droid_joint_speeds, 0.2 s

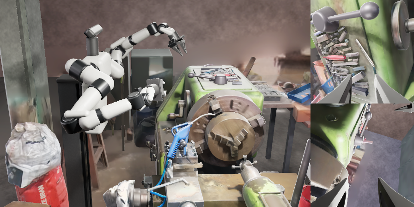R joints 23 63 44 -142 -16 -51 -19, 359 -122 96, 41 90 -13, -21 23 95, 36. L joints 38 99 95 -118 21 11 -88, 438 343 166, 54 -6 -84, -83 15 -54, 26. Camera 494 -1751 610, -10 93 -34, 99 11 0

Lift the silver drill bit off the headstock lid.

[-0.33, 0.35, -0.85, -0.01, 0.18, 0.51, -0.03, 0.61, -0.04, 0.27, -0.27, 0.39, 0.23, 0.27, 0.02, 0.71]
